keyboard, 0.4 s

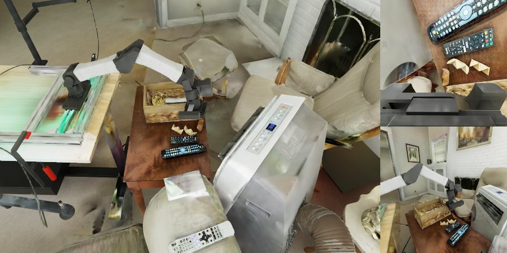R 46 850 868, 20 98 -4, -96 20 22, 51. Camera 943, 0 74 67, 100 0 0

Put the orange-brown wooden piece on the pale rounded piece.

> r1
